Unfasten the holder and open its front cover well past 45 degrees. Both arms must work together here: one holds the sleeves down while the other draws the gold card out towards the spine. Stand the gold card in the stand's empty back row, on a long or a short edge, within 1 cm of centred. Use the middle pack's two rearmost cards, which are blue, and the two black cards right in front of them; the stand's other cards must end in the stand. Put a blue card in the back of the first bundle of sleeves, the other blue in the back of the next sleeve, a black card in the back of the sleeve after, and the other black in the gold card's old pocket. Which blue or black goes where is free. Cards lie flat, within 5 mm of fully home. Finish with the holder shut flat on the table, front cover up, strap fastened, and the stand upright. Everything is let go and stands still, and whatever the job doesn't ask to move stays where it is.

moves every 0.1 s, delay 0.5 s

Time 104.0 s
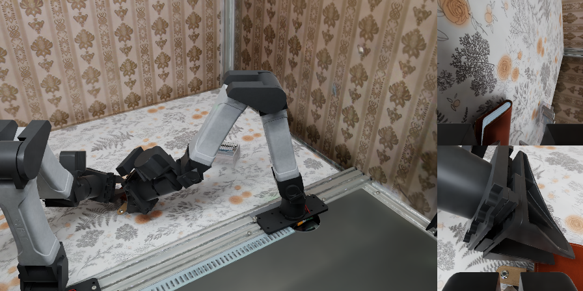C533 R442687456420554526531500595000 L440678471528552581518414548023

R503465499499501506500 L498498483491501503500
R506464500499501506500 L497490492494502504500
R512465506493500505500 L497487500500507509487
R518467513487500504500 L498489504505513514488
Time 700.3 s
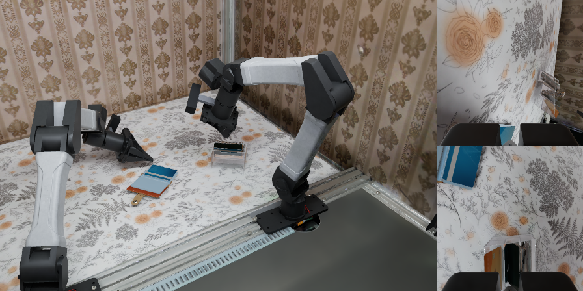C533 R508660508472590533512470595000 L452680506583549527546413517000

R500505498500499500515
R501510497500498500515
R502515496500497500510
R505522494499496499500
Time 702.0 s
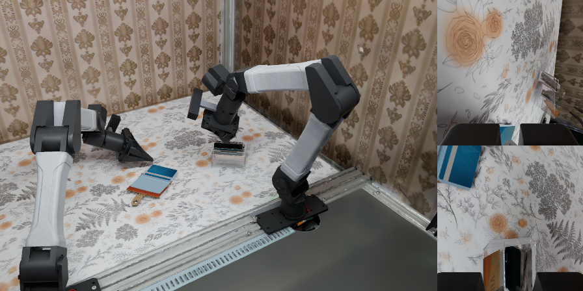C533 R508663508469587537511465593015 L452680506583549527546413517000

R506518496496498497500
R506518496495499497500
R506518496495499497500
R505517496496499498500
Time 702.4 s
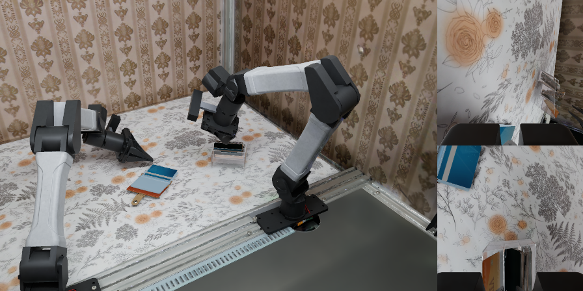C533 R508664509468587538511464593015 L452680506583549527546413517000

R504515496496499498500
R502509498
R501504500
hold
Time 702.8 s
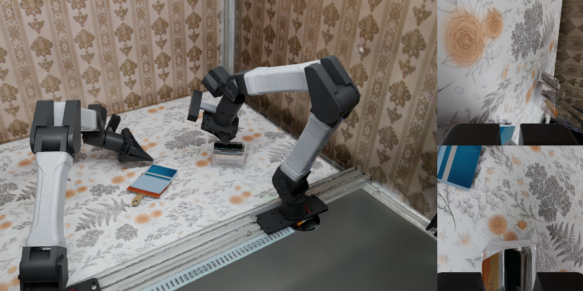C533 R508664509468587538510464593015 L452680506583549527546413517000

hold
hold
hold
R500501501
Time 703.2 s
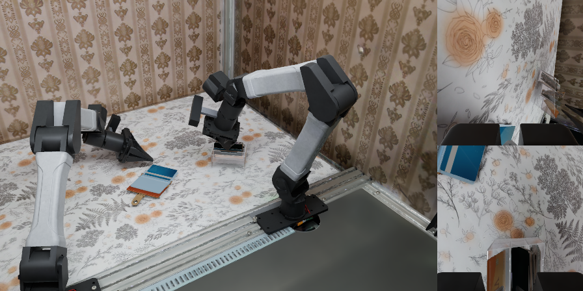C533 R509668508470589534509467594015 L452680506583549527546413517000

R500503501
R500504501
R501505501
R501505501
R501504501
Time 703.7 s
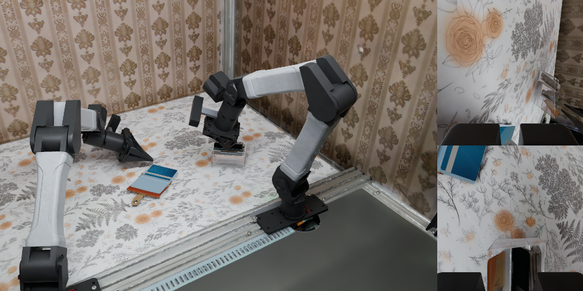C533 R509669508469589534509467594015 L452680506583549527546413517000

R501504501
R500504501
R500504501
R500504501
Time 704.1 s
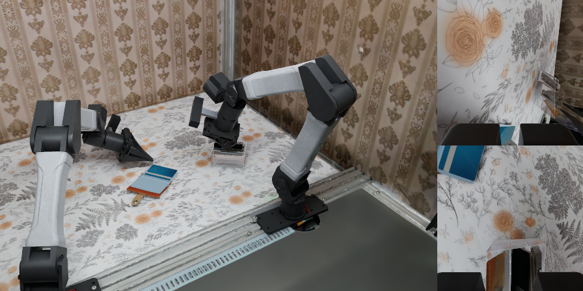C533 R509670508469589534509467594015 L452680506583549527546413517000

R500503501
R500503501
R500503500
hold
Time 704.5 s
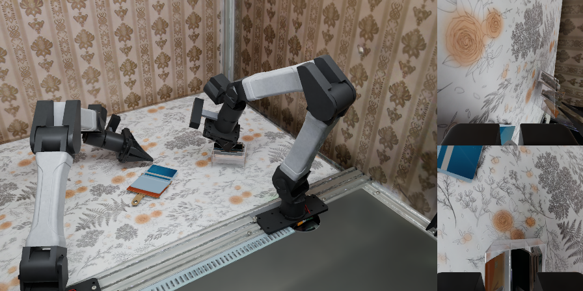C533 R509671509469589534509467594015 L452680506583549527546413517000

R500501500500500500495
R500500500500500500495
R500500500500500500495
R500500500500500500495
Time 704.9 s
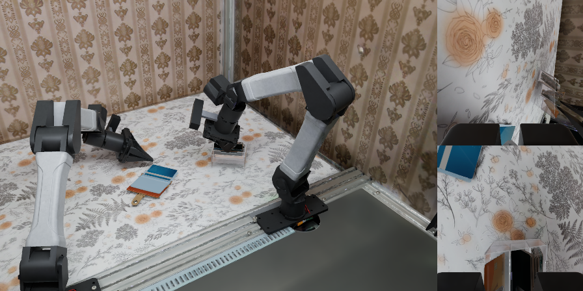C533 R509672509469589534509467594015 L452680506583549527546413517000

R500500500500500500495
hold
hold
hold
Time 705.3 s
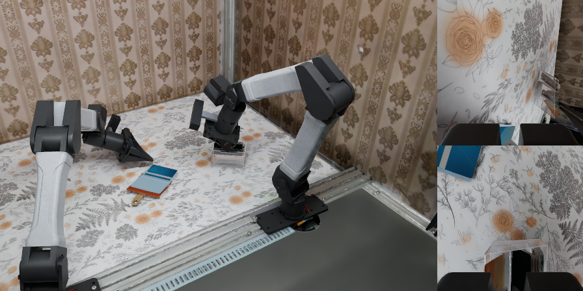C533 R509672509469589534509467594006 L452680506583549527546413517000

R500500500500500500505
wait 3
R500499499
R500497499
R500495499
R500494499
R500492499
R500490499
R499487499
R498484499
R496480500
R494477502503500502500
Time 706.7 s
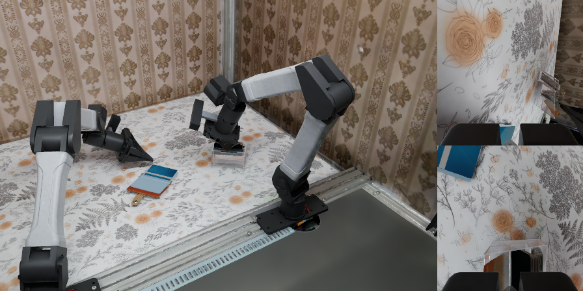C533 R509672509469589534509467594000 L452680506583549527546413517000

R493474504504500503500
R492473504504500504500
R492470504505500505500
R491466503505500505500
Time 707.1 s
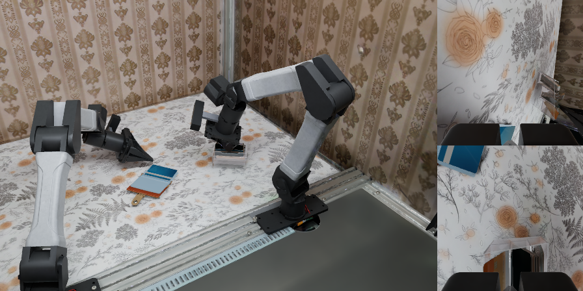C533 R511672507472591532508469595000 L452680506583549527546413517000

R491463503505500505500
R491463503505500505500
R491464502505500505500
R491464501505500505500
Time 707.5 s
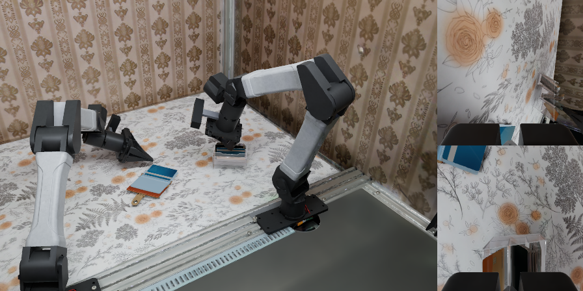C533 R511670507473592530507471595000 L452680506583549527546413517000

R491470501505501505500
R491476502505501505500
R493481502504501504500
R494483501504500503500
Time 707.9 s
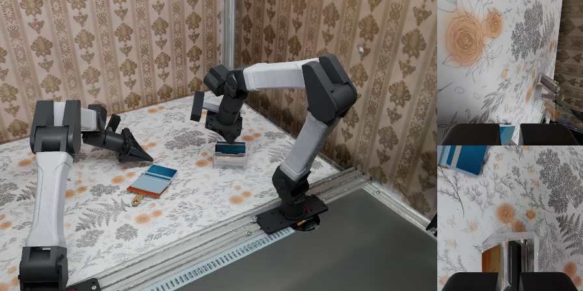C533 R512664507473591530507471595000 L452680506583549527546413517000

R493482502504500504500
R493483502504500504500
R495485503504501503500
R498491501503501502500
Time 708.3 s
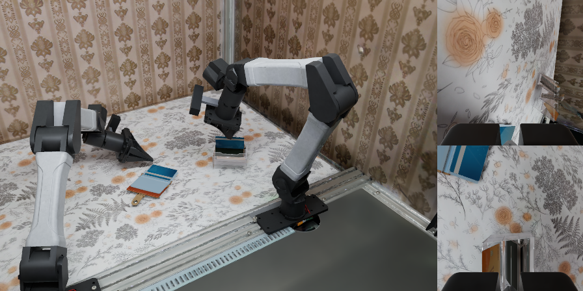C533 R511660506472591531508470595000 L452680506583549527546413517000

R500496501
hold
hold
hold
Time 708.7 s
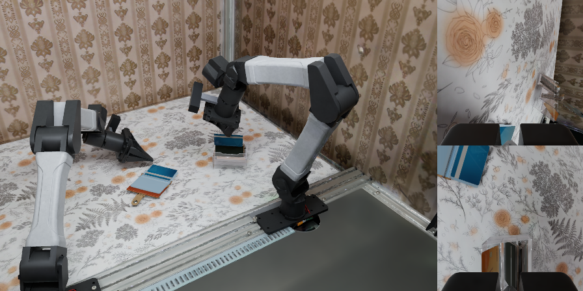C533 R509657506470590532508469595000 L452680506583549527546413517000

hold
hold
hold
R488499492504502498500 L501501501498497506500
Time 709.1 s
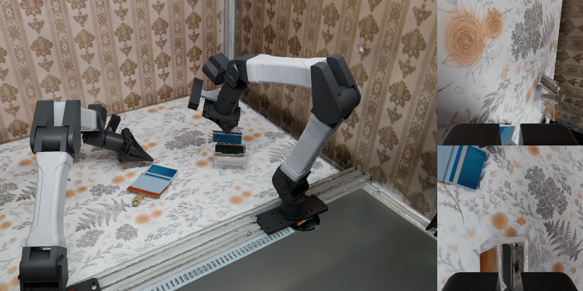C533 R509655507469589534509467594000 L452680506583549527546413517000

R475498485509504497500 L503501502496495512500
R477498487509506498500 L502500502495494513500
R477500490512510498500 L504496504496494516500
R474502490514513497500 L506490507497493519500
R477503492512511497500 L504485511500494517500
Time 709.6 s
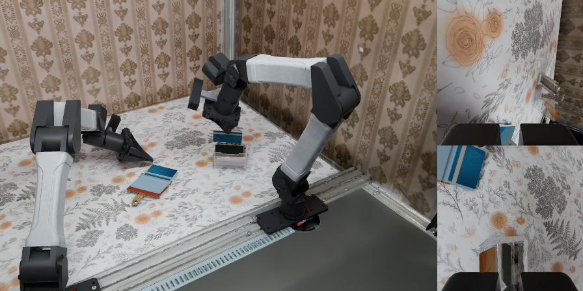C533 R508655506470589535509466594000 L452680506583549527546413517000

R477505493513513498500 L502485512504496512500
R474506491514513498500 L500487510505497507500
R478506493512510499500 L498487509504497504500
R477509492513511499500 L498489508504498503500
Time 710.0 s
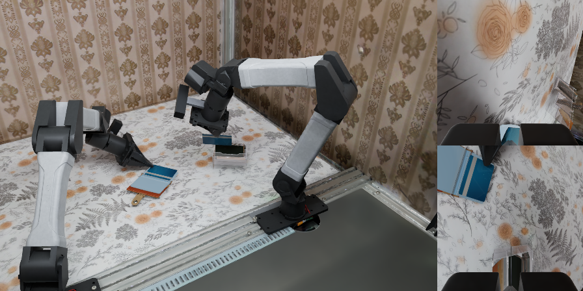C533 R500654499472586543507457590000 L452685504575562524555422528000

R474510490514511499500 L498491508505498503500
R477510491512509499500 L498491508505498503500
R479513489512510499500 L499493507504499503500
R476512489514510498500 L499495504503499503500
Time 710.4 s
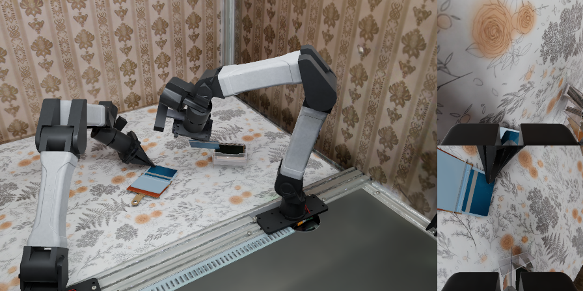C533 R490656494478581555511446583000 L453685505568569525562428531000

R477511490512508500500 L499495504503499503500
R476514490513509500500 L499495504503499503500
R475514491514510499500 L499495504503499503500
R468519492513508500500 L499496504503499503500
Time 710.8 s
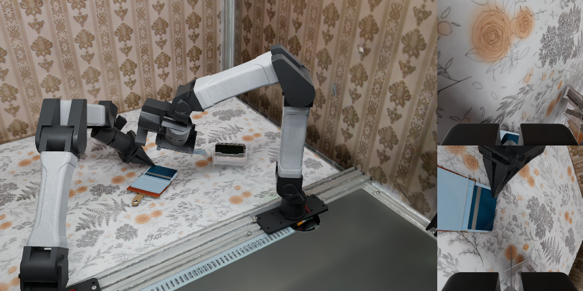C533 R482658489484574566515436575000 L453685506567569526562428531000

R471523494511505500500 L499498504503499503500
R476522500509503500500 L499499504503499503500
R478521502508502499500 L499500502
R480522503508502497500 L500502501
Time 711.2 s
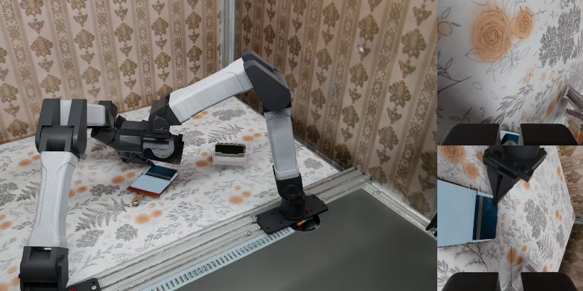C533 R475660485491565575517426566000 L453685506567569526562428531000

R482522503507501496500 L500503500
R489518502505501497500 L500503499
R492516502503500497500 L500505499
R491514502502500498500 L500506499
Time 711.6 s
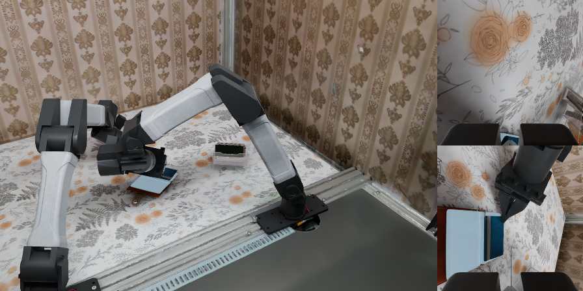C533 R464666482494557582520420557000 L453685507567569527562428530000

R491516502501500497500 L500506498
R492517502501500496500 L500506498
R496516502501500496500 L500506498
R497515502500500496500 L500506498
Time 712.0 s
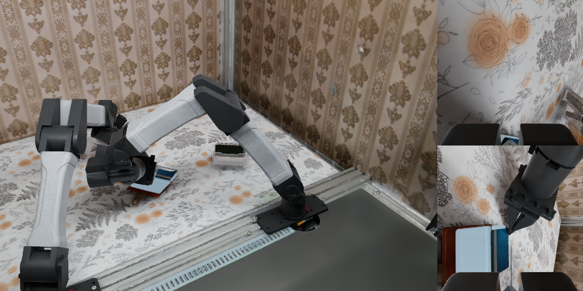C533 R459670483496552585520417552000 L453685508567569528562427529000

R496515503500500496500 L500506498
R496515502500500496500 L500505497
R497516503500500495500 L500505497
R497516503500500495500 L500505497
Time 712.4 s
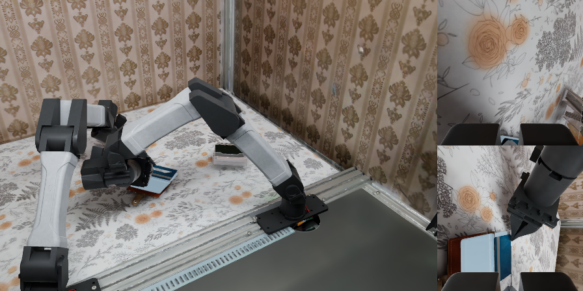C533 R455671483495551586521416551000 L453685508567569529562427529000

R497516504500500495500 L500504498
R499514503500500495500 L500504498
R502513503500500495500 L500504498
R502513503500500495500 L500504498
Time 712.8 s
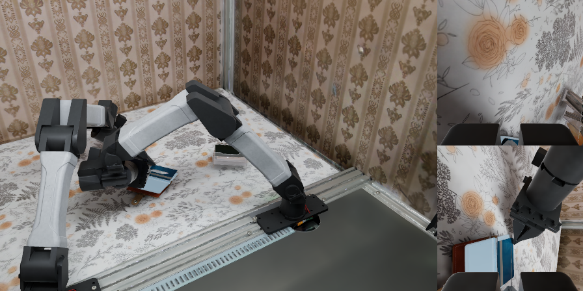C533 R453672482495551586522416551000 L453685508567568529562427528000

R503513503500500495500 L500504498
R503513503500500495500 L500504498
R503511503500500495500 L500504498
R502507502500500497500 L500504498
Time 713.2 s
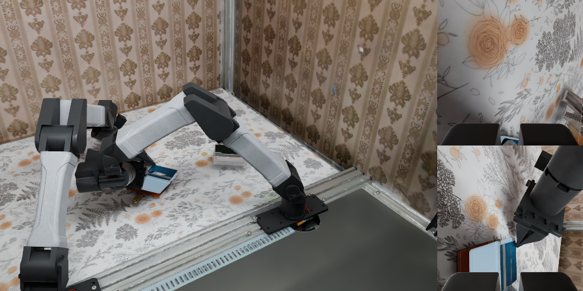C533 R452673482494551586522417551000 L453685508567569529562427528000

R501503501 L500504498
L500504498
L500504498
L500504498
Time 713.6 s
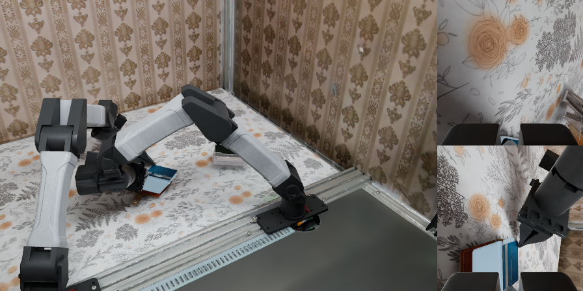C533 R452675482495551586520416550000 L453685508566569529563427528000

L500504498
L500504498
L500504498
L500504498
R501502502 L500504498
R502504502 L500504498
R503505503501500499500 L500504498
R504506503 L500504498
R505507503 L500504498
R506508504502500498500 L500504498
R505507504502500498500 L500504498
R506507503502500497500 L500504498
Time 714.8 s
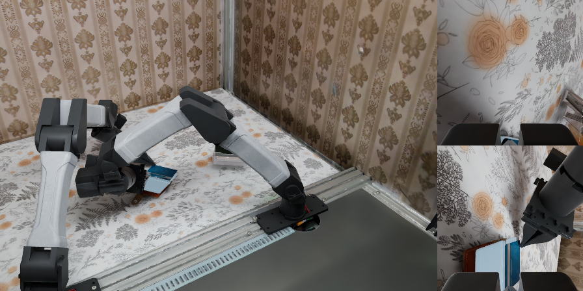C533 R452676482496551586518416550000 L453685508566569530563428529000

R505506503502500497500 L500504498
R505506503502500498500 L500504498
R504506503503500498500 L500504498
R504506502503500498500 L500504498
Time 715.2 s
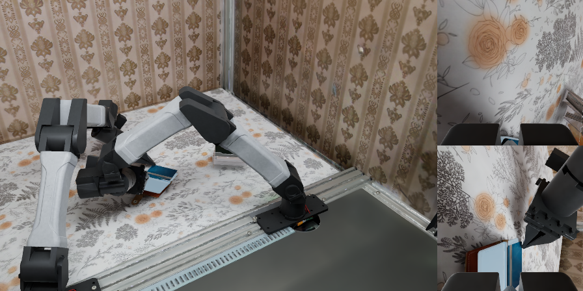C533 R452677483495551586519416550000 L453685508566569530563428529000

R504507502503500498500 L500504498
R504506502 L500504498
R504504501 L500504498
R504503501 L500503498
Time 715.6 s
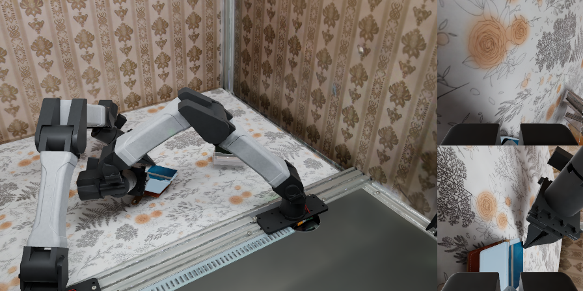C533 R452678483496550586518415550000 L453685508566569530563428529000

R504504501 L500503498
R504504501 L500504498
R504504501 L500504498
R503502501 L500503498
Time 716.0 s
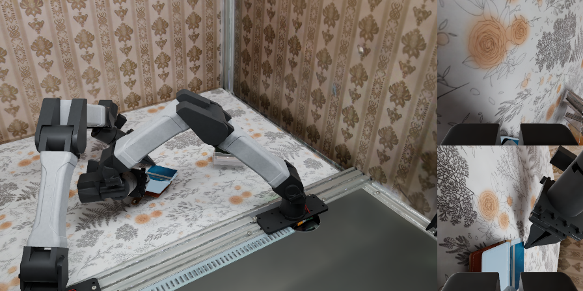C533 R452680483496549587517414549000 L453685508566569530563428529000

L500504498
L500503498
L500504498
L500504498
L500504498
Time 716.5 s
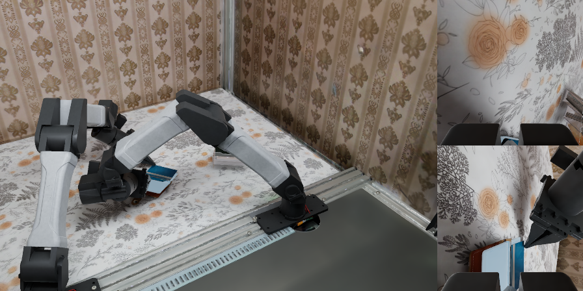C533 R453680484497548588516414548000 L453685508566569530563428529000

L500504498
L500504498
L500503498
L500504498
R500501499 L500504498
R499501498 L500504498
R499501498 L500504498
R499501497 L500503498
R499501497 L500504498
R498501497 L500504498
R498502497 L500503498
R498502497 L500504498
